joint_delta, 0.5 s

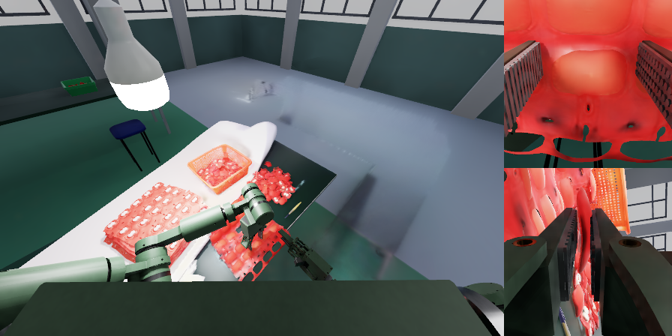R joints 121 -56 -24 78 -94 -64 -113, 428 -139 59, 78 62 -6, 17 -11 98, 8. L joints -119 -123 152 -55 -16 94 -114, 410 -23 19, -6 -6 -100, 72 -69 0, 60. Torso joints 245. Base. Camera 108 0 781, 71 -1 -70, -1 -100 1

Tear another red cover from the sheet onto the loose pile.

R552531585551686605675496 L500500500500500500500496 B500500500
